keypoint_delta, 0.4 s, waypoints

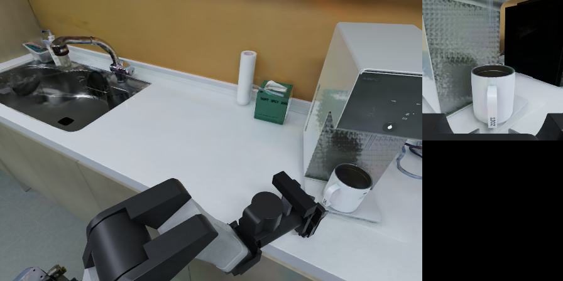R 256 492 331, 89 -4 46, 46 0 -89, 40. Camera 544, 0 65 76, 100 0 0

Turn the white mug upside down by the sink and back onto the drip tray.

R521494513498493503501493494
